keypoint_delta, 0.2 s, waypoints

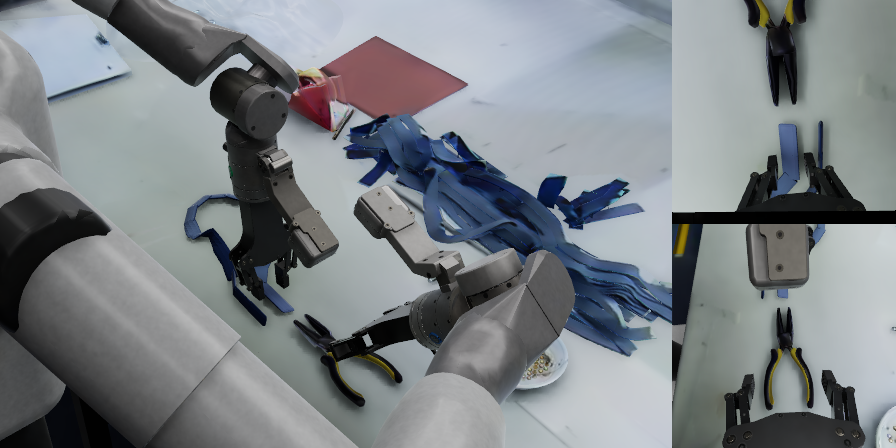R 33 790 791, -44 71 55, 78 0 62, 71. L -82 850 935, 6 100 -7, -79 0 -61, 29. Camera 871, 0 63 78, 100 0 0

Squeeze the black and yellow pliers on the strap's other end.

R508476491499502498506501503 L497478506479500485520499518
